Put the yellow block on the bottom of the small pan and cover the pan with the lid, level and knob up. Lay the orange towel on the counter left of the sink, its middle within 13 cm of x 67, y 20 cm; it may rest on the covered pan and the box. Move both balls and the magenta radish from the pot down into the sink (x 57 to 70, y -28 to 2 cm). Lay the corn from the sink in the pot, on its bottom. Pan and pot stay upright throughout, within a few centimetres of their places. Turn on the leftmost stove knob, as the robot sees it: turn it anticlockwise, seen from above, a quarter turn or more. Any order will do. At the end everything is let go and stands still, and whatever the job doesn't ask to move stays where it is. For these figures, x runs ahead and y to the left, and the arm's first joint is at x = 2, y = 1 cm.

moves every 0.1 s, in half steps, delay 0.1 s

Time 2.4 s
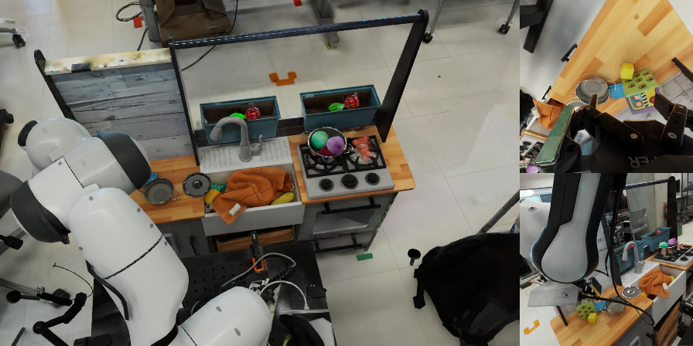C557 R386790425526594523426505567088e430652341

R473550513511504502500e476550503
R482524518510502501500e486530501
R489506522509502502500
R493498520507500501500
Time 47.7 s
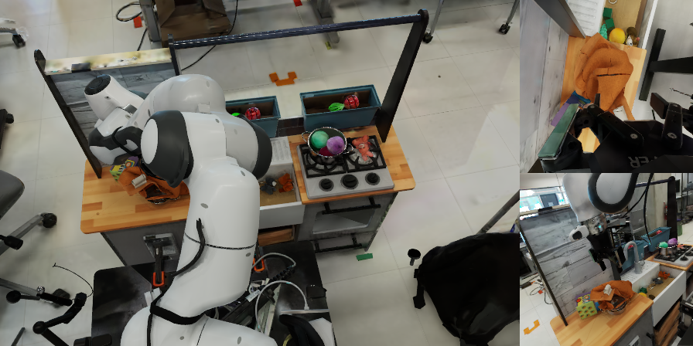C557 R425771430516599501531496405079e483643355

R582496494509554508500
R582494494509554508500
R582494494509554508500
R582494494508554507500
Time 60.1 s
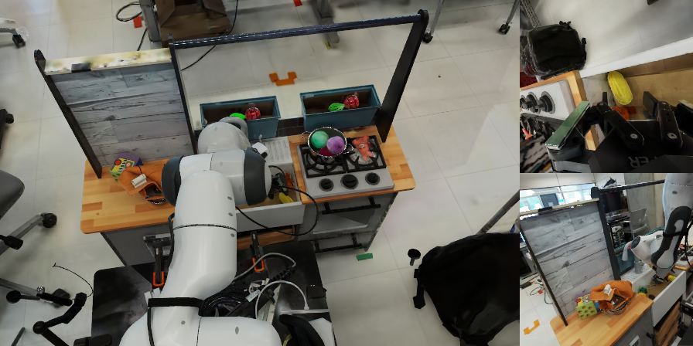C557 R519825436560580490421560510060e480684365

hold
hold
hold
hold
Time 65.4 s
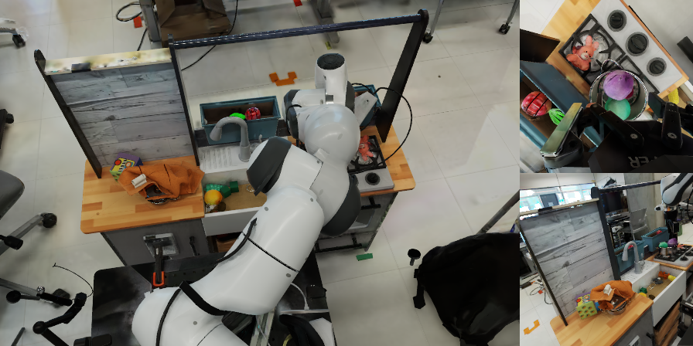C557 R562778463519598507445516418074e521668352

R508538512
R506536511
R503532508
R502528507
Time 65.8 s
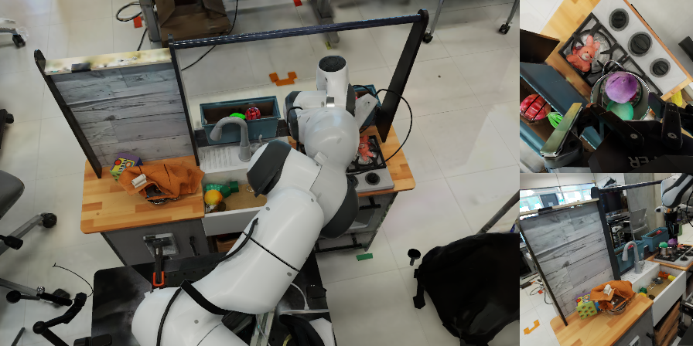C557 R563780464518598507445516418074e521671352

R500522506
R499520504
R499518504
R497518503
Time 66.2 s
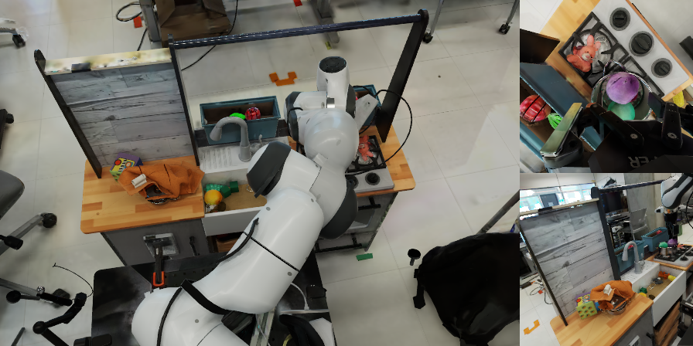C557 R563780464518598507445516418074e521673353

R499518504
R499512504
R500506503
hold
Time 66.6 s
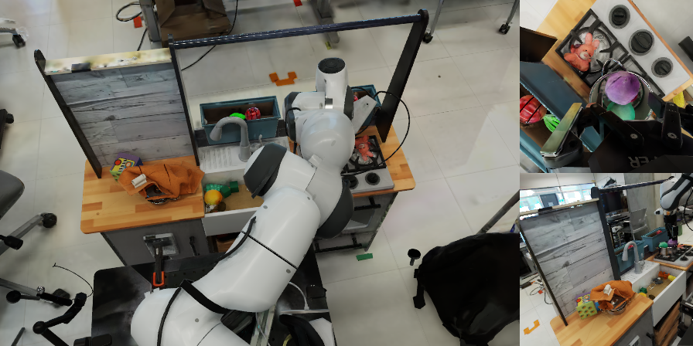C557 R562783465518598506446515418074e520675354

R503498500
R503498497
hold
hold
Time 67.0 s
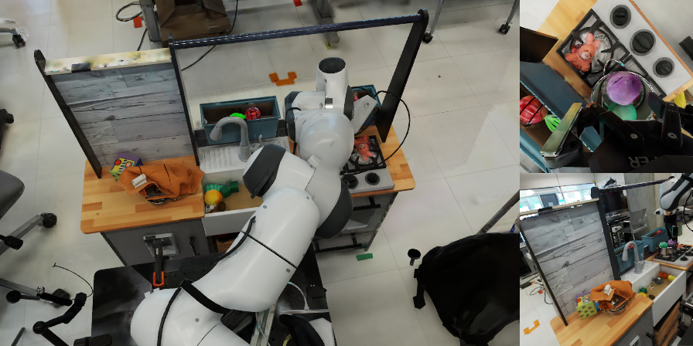C557 R563783465518598506445516418074e519676354

hold
hold
hold
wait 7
R500496500
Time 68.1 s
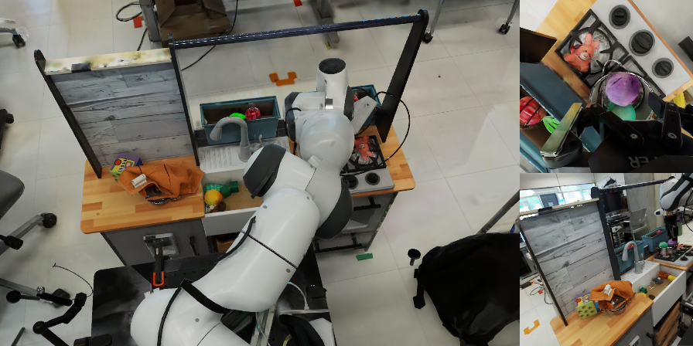C557 R563783465518598506444515419074e520676354

R499496502
R499496502
R499506504502512501500
R500518506506524502500
R503530508509536502500
R506540511509542502500
R508548515508540499500
R510552522510534498500
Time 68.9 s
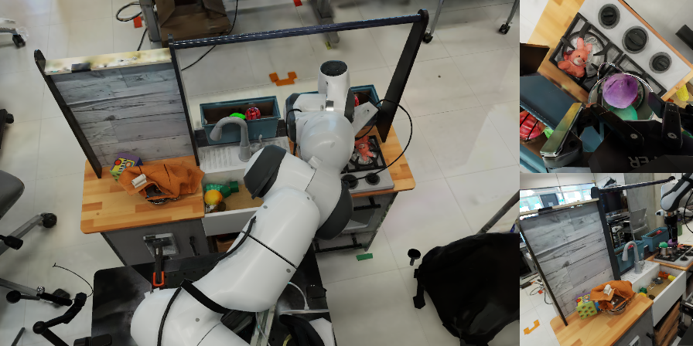C557 R563787463516599505430515430074e519679354

R510554525508524497500
R512554526508516497500
R512542523507510495500
R510528519507508495500
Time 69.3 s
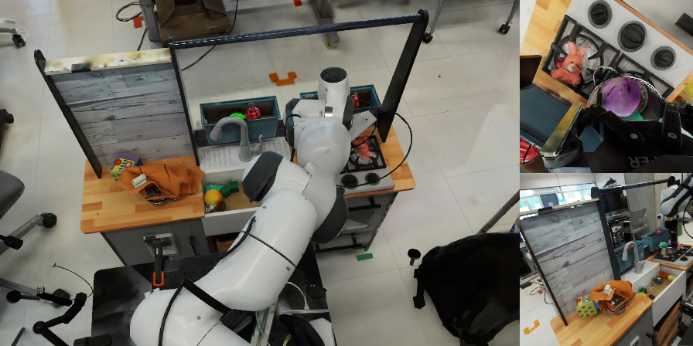C557 R563793464516599505426515434074e518684355

R507516517505506497500
R505510512504506495500
R505508512504506495500
R504508511504506495500
R504508511504506495460
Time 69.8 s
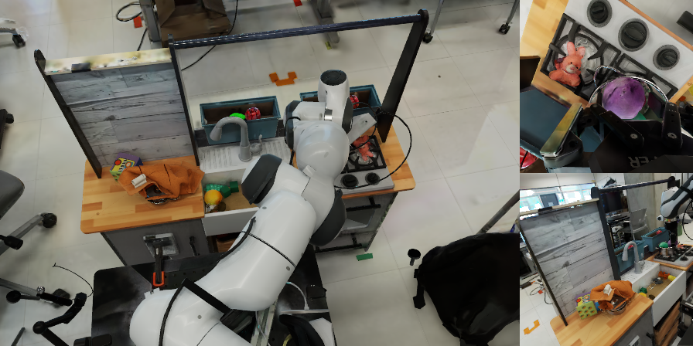C557 R563794464516599505426515435074e518686355

R504510511504504495460
R504508511504504495460
R504508511504504495460
R502508510504504495460
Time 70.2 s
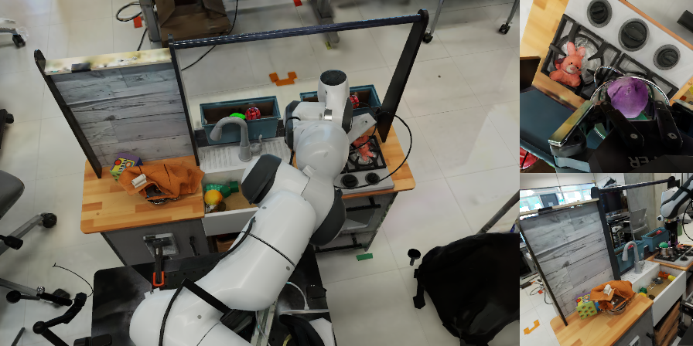C557 R563794464517598505425516435050e518686355

R502508510503502497460
R502506507503502497460
R502506504503500500460
R500504503
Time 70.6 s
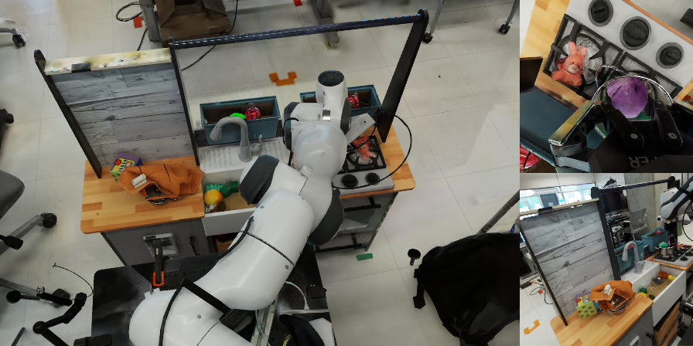C557 R564794465518598507425518437050e517687355

hold
hold
hold
R491472489
R483442480
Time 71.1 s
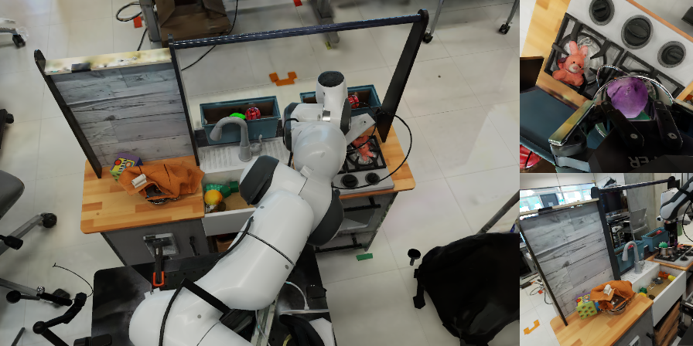C557 R564794466518598508425519437050e517685355

R468406475
R457376471
R439394463495504503490
R424426456495506506490
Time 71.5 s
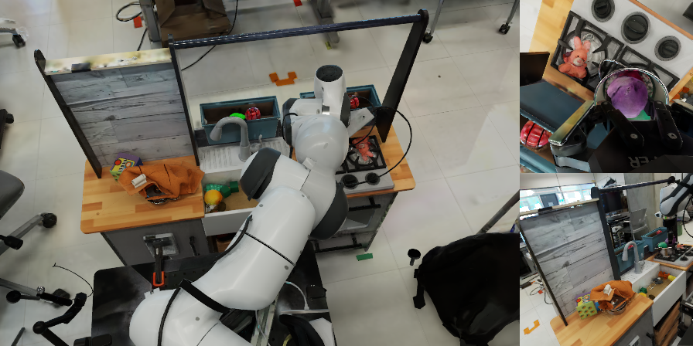C557 R559783468518598510424520438050e518675355

R418470448496506507490
R418498445496506507490
R419508446498506509490
R422508449499506507490
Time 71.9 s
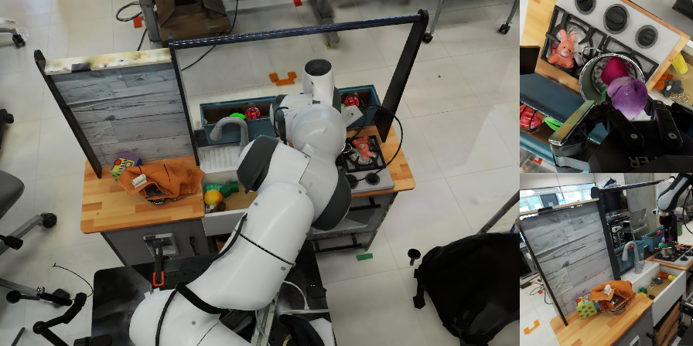C557 R548784465514598510421517441050e517668354

R423502455499506507490
R423498458499506504490
R422498456499508504490
R419500456499506504490
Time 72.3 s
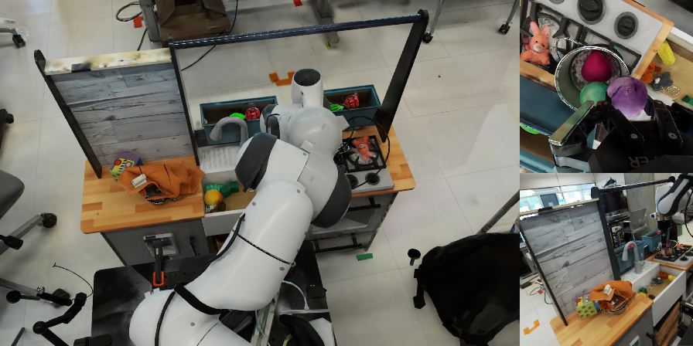C557 R536789462510599511418515445050e516665354

R419504456498506506490
R423504455497506503490
R426502457497506503490
R427500459497506503490
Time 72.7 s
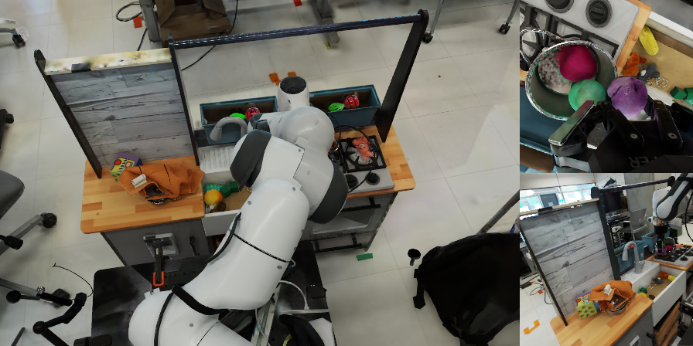C557 R524793459506599512415511449050e514663355

R432498460500506503490
R433498461500506503490
R435498459499506502490
R435498459499506502490
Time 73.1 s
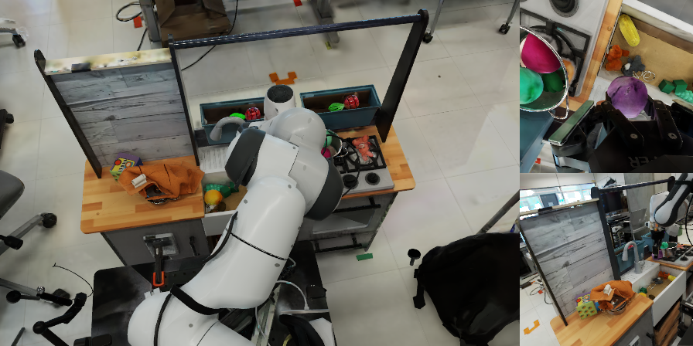C557 R514797457503599513413509452050e512663356

R436496461500506500490
R438498462500506500490
R439498461500506500490
R440498462500506500490
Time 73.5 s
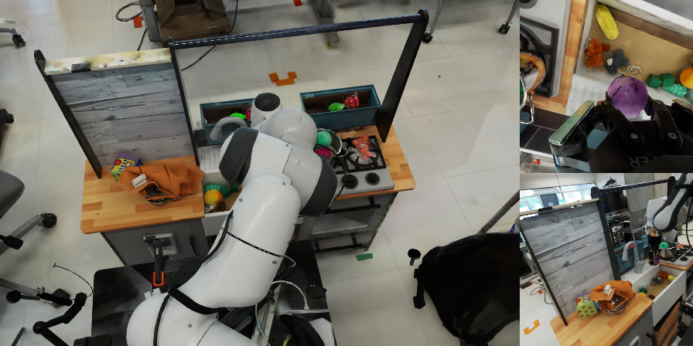C557 R502802454499599514410506456050e509663357

R442502463500506500490
R443506464500508500490
R448516468500506500490
R452526470502506501490
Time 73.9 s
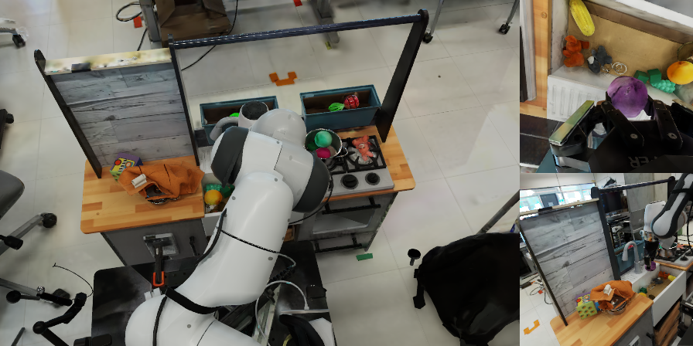C557 R492806452497599515408504460050e505664359

R464542474
R473554479
R486562485
R495566493
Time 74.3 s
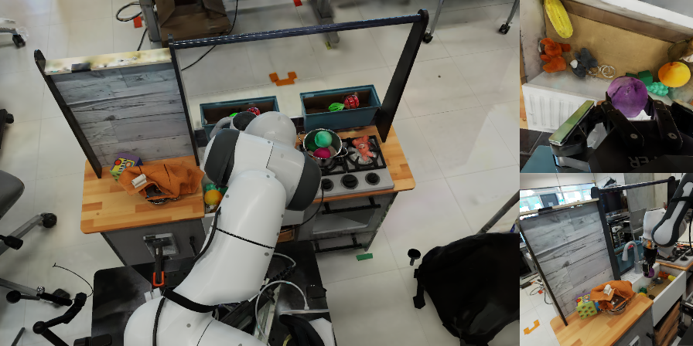C557 R487815448496599515408502461050e503669360

R502568501
R505564507
R505546510
R505538510
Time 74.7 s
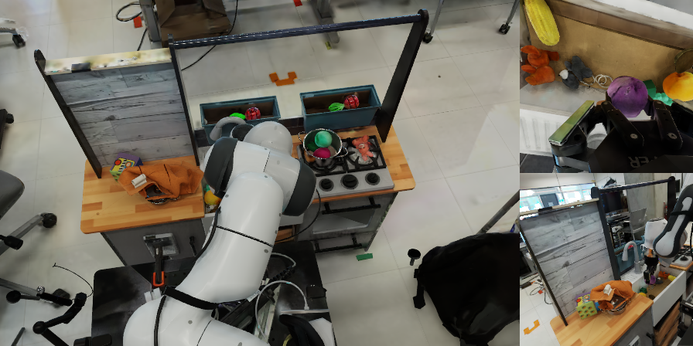C557 R487824447496599515408502462050e502676362

R503530508
R505526507
R503520505
R505516504
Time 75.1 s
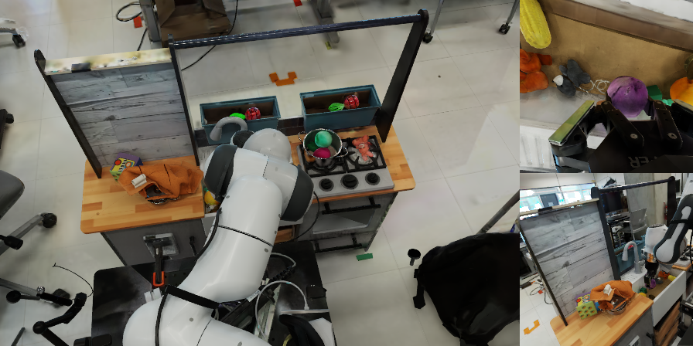C557 R487830447496599515408502462050e501682362

R505512504
R504512501
R504510501
R503512500
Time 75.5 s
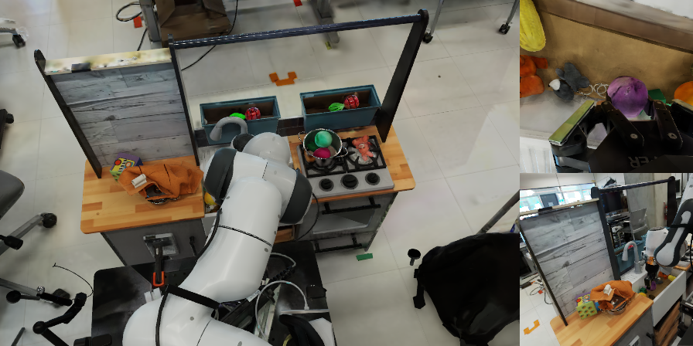C557 R487833447496599515408502462050e501685362

R502506501
hold
R502496504
R503492503
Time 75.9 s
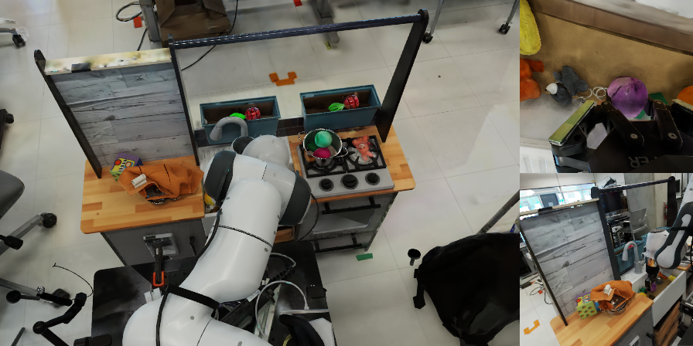C557 R487834447497599515408503461050e500686362

R503492503
R503494500
R503494500
R503494497
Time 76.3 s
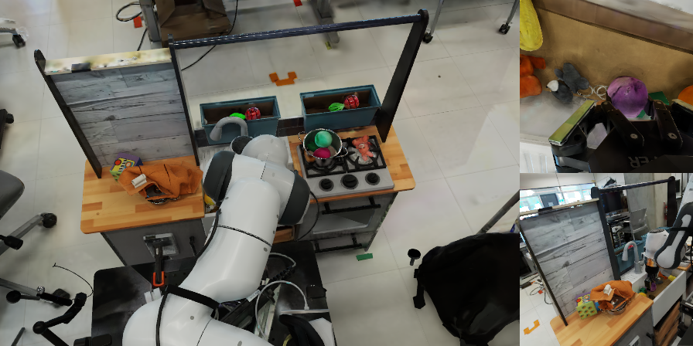C557 R487834447498599516408504461050e500686362

R503494497
R503494497
R503494497
R501494498
R500496497
R500498494
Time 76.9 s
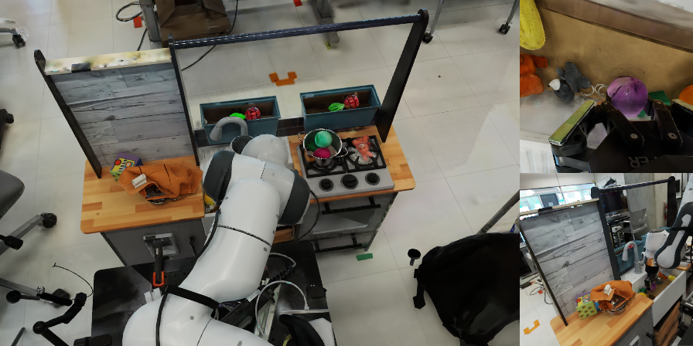C557 R487834448498599516408504461050e500686362

R500498494
R498500493
R498500493
R500500494
R501498496
hold
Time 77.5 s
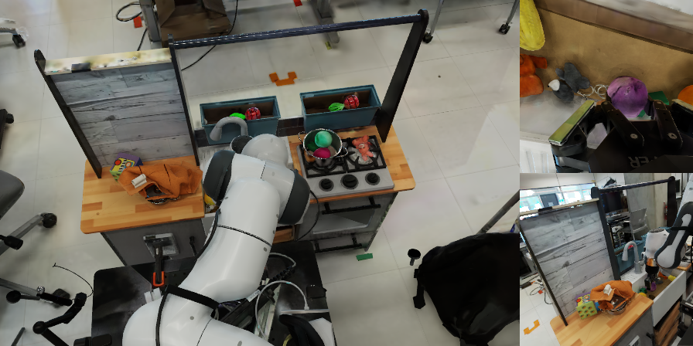C557 R487834447498599516408504461050e500686362

hold
hold
hold
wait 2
R500502500500500500518
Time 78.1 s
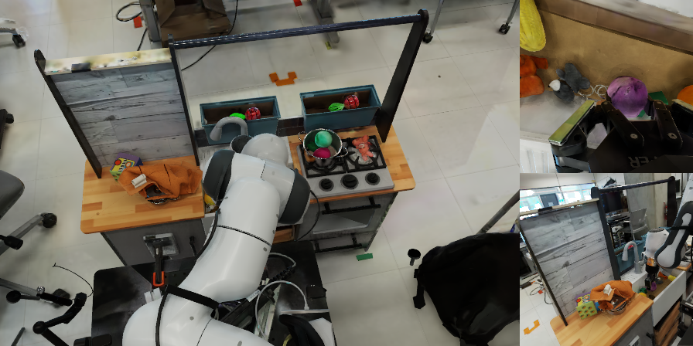C557 R487833447498599515408504461050e500685362

R500502500500500500518
R500500500500500500518
R500500500500500500513
hold
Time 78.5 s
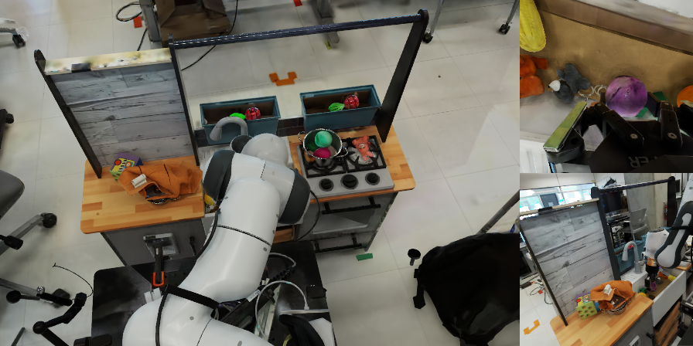C557 R487833447498599515408504461068e500685362

hold
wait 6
R501470493
R502440486
R505400478
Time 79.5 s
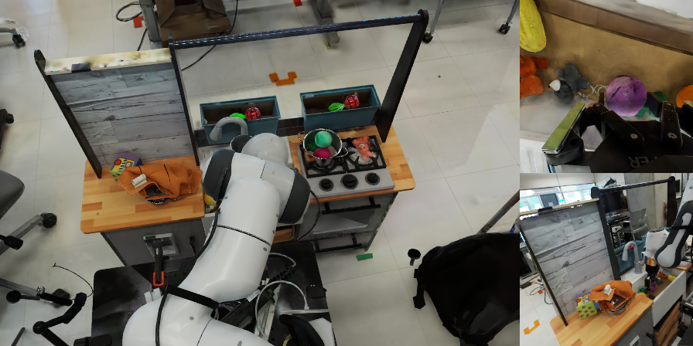C557 R487830447498599515408504461069e500680362

R510368469
R538360480502508501500
R562362490503516503500
R583380505503522505500
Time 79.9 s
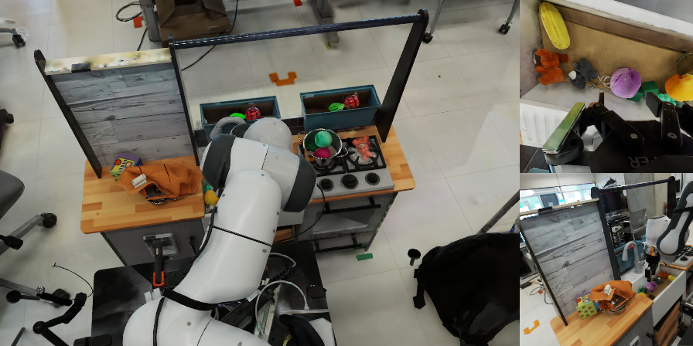C557 R494811447501599517406507465069e504666359

R595398516505524507500
R597412528505526507500
R596418535505526510500
R593422543505526510500
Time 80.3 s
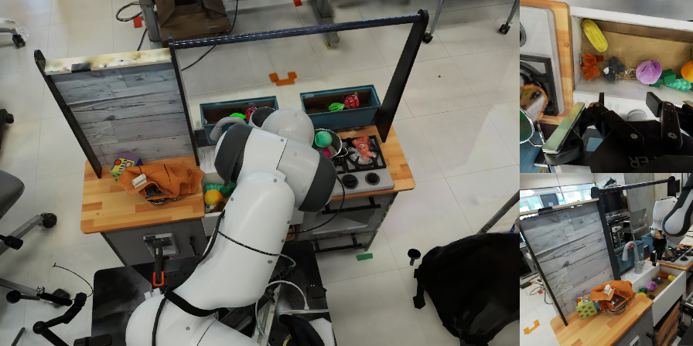C557 R512797450503598520402507479069e511657354

R593420551506526508500
R596420557508526507500
R598420561509524508500
R595424561509524508500
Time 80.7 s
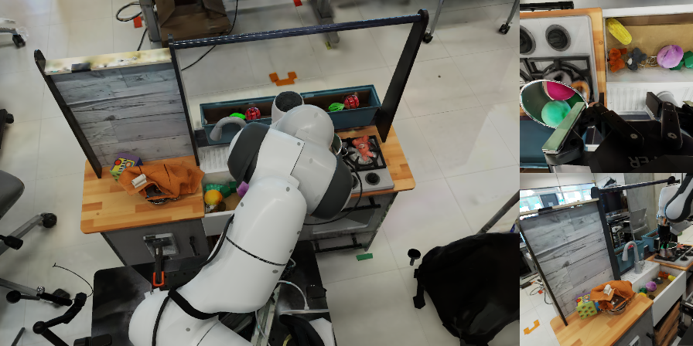C557 R528785457505597522400507494069e516653350

R595430561508522509500
R584450556506518508500
R573468553506514508500
R565490550506512508500
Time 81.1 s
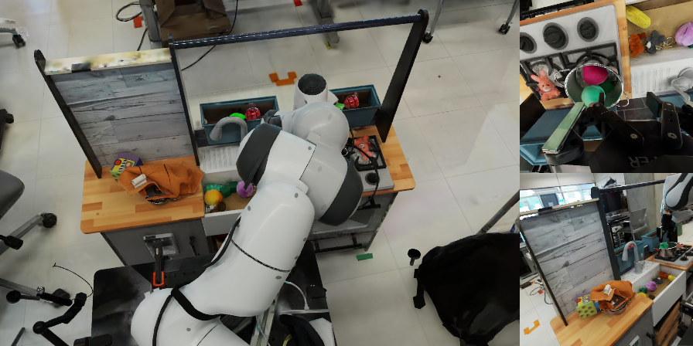C557 R541776461507597523400506505069e519653349

R559508551506510508500
R540520545506504508500
R536534547506504508500
R533540544506502508500
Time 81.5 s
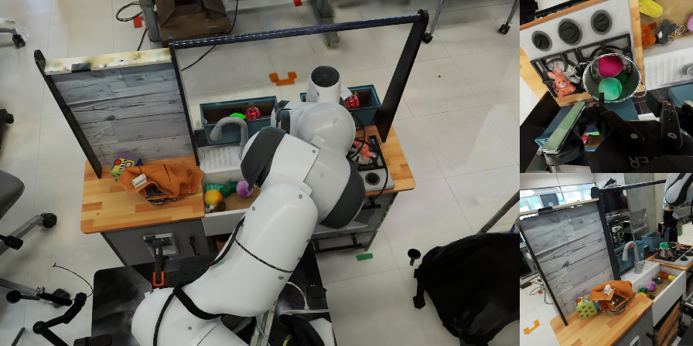C557 R549775464508597524401506511069e520656349

R533540544506502508500
R524532539508500507500
R517534536508498507500
R511534533505496507500
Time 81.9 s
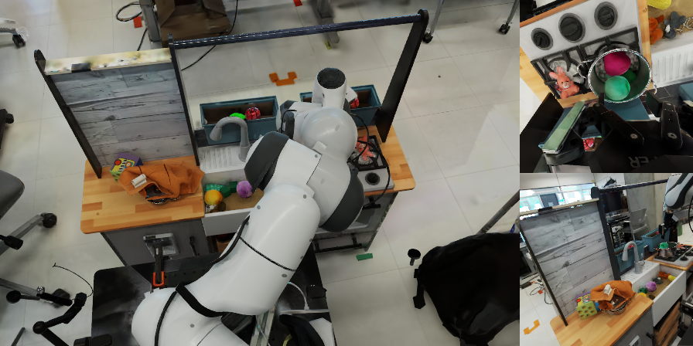C557 R553779467508597524401505514069e521662350

R507534532505496507500
R505532531505496507500
R502532531506496505500
R504532530506496505500
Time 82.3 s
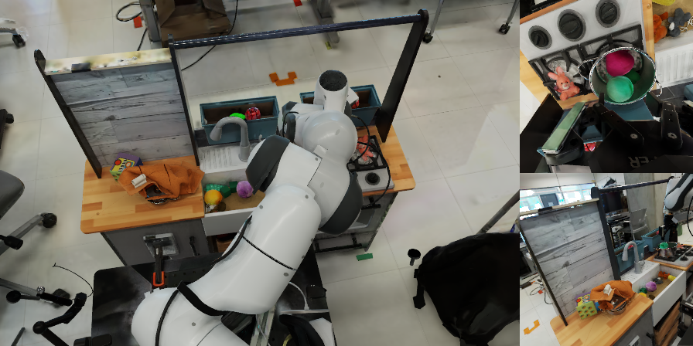C557 R553782468508597525401505514069e521666351

R504532530505496504500
R503526527505496504500
R503520524505496504500
R503516521503496505500
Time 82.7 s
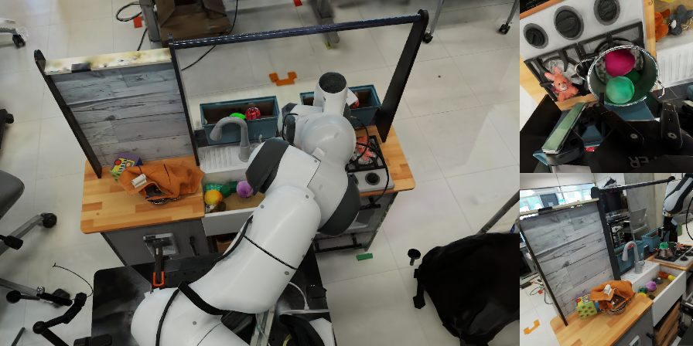C557 R553784469508597525401504514069e521668352

R504514520503496505500
R504512520503496505500
R503514518505496504500
R503512518505496504500
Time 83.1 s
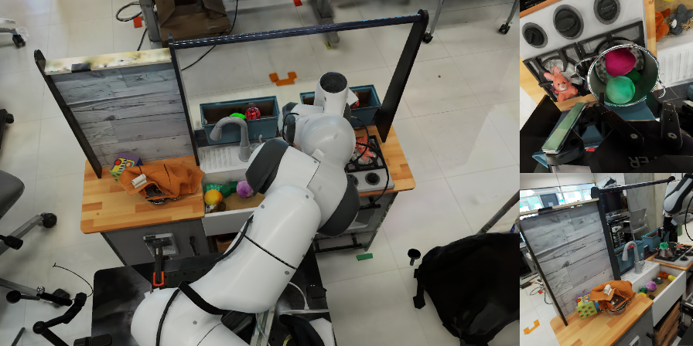C557 R553785470506597525401503513069e521670352

R503506515
R504500511
R503496508
R503494503
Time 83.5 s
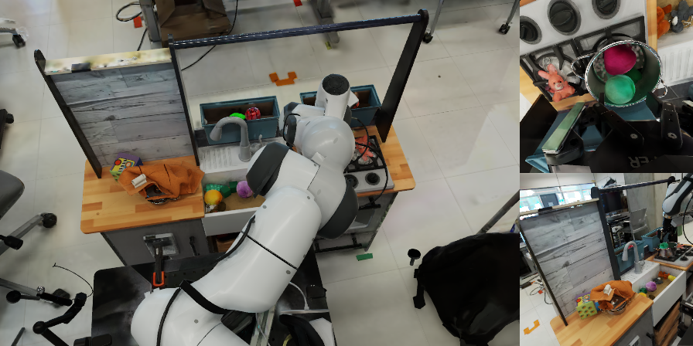C557 R554786472505596527401502512069e521672353

R501496498
R500498497
R498498496
R498498496
R498498496
R500500494
R500500494
R500500494
R500500494
R500500494
R498498496
R498498496
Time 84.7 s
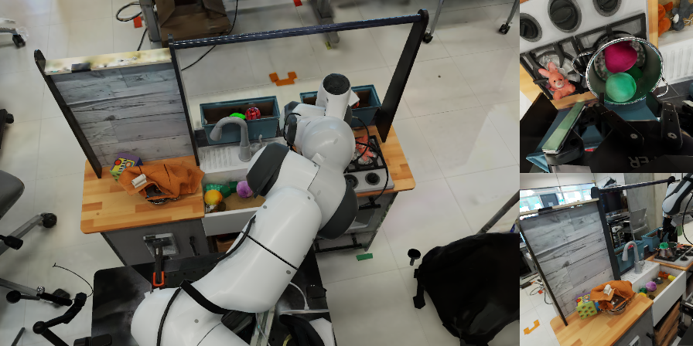C557 R554786472505596527401502512069e521673353

R498496499
R498496499
R498496499
R502514504500508500500
R506532511500516503500
R508548515500522503500
R513562522502522501500
R513566527501518498500
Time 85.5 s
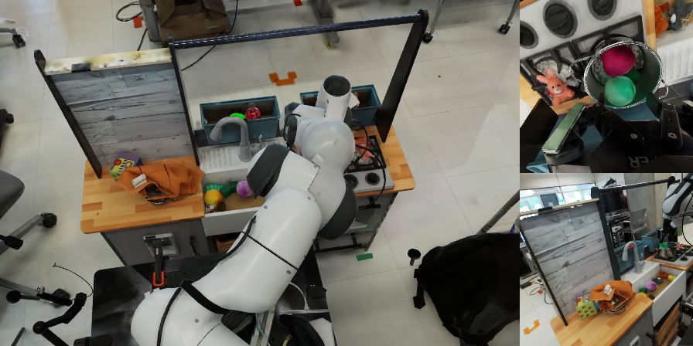C557 R554789471504597526402499518069e521676353

R512566532503512497500
R511548528503510497500
R512532523501508496500
R511518518501506496500
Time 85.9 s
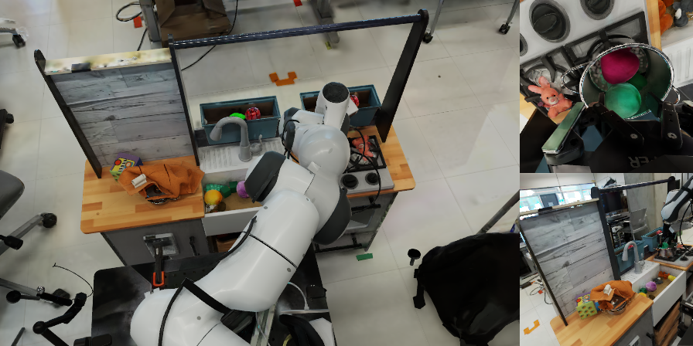C557 R554796473504597526402498521069e520683354

R510510513501506496500
R509510511501506496500
R506510508501506496500
R506510508501506496460
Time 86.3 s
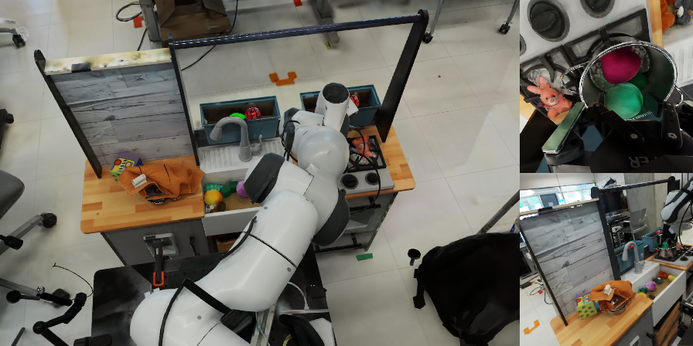C557 R554796473504596526402498521067e519684354

R506510508501506496460
R506510508501506496460
R506510508501506496460
R505510510501504496460
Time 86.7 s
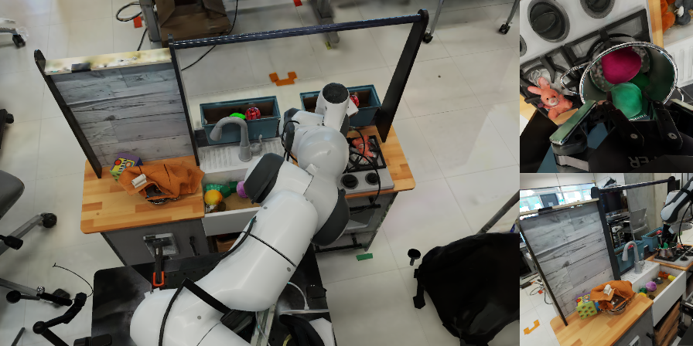C557 R554796473505597525403499523047e519684355

R505508510503502497460
R503506508503502497460
R503504505
R503502505
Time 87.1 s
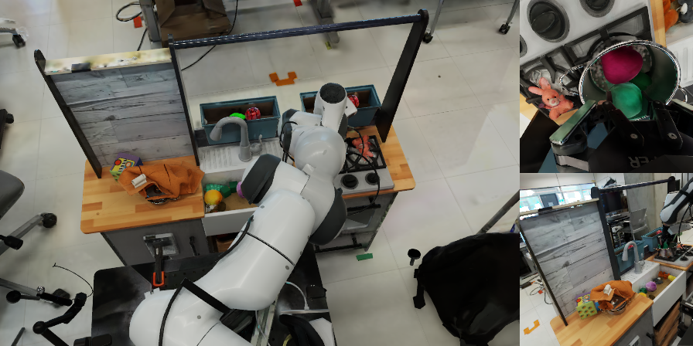C557 R555797474507596525403501524047e518685355

R502500504
hold
R509498502
R516498503
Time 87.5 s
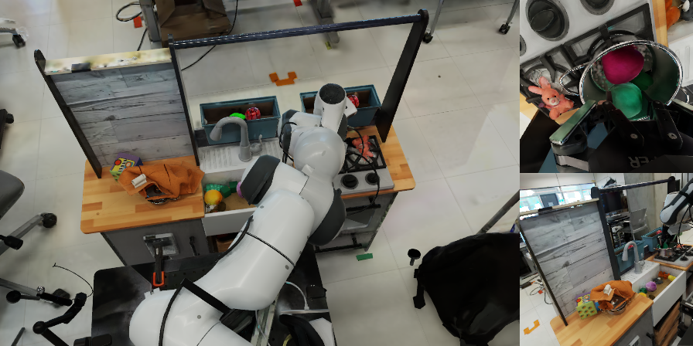C557 R555797474507596526403501524047e518686355

R514498502
R517498502
R517498499
R517498499
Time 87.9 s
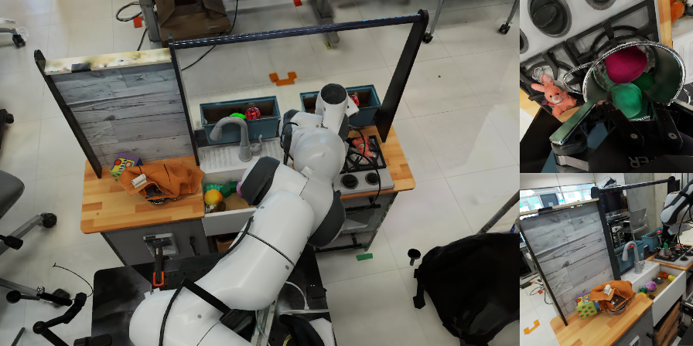C557 R557797475508596528403501525047e518688355

R518498497
R520498496495496503490
R517498493495494503490
R510498495495494503490
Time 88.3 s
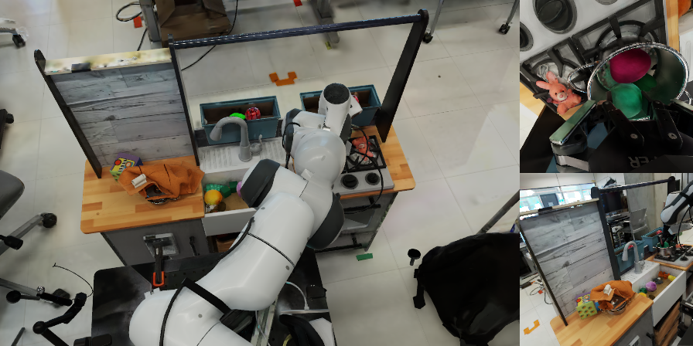C557 R560797476509596528403501526047e518690355

R502500494496494505490
R498500493496494505490
R495500493496494505490
R495500493496494505490
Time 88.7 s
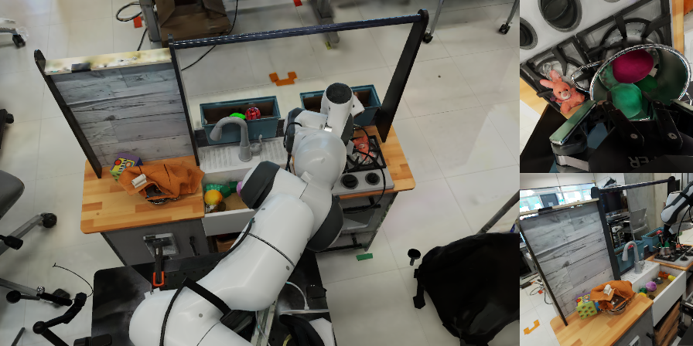C557 R561797476509596528403502525047e518691355

R495500493496496505490
R497500495
R498500496
hold
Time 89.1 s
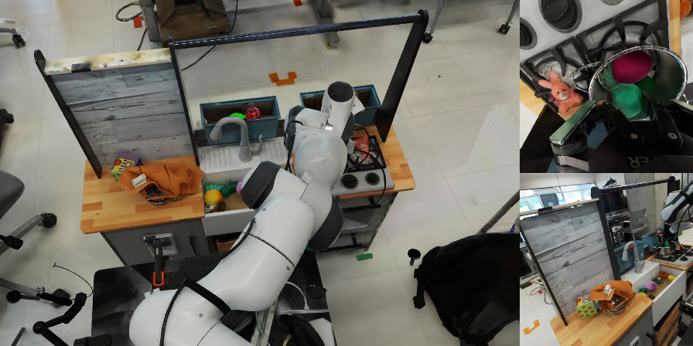C557 R560796475507596526403500524047e518691355

hold
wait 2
R495470485
R491440468
R483402456
